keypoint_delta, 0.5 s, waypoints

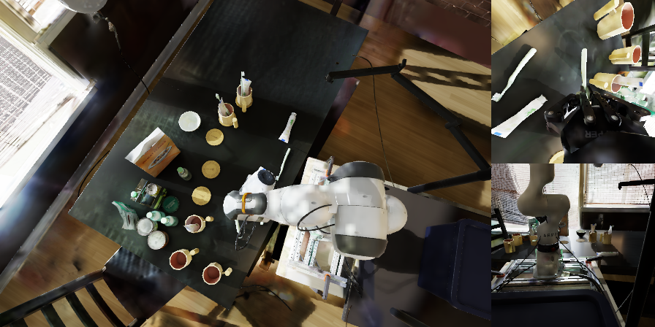R -50 1189 74, -36 89 -28, -83 -44 -35, 11. Camera 1337, 0 97 24, 100 0 0

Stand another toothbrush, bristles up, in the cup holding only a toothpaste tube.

R453443512427462493474471479
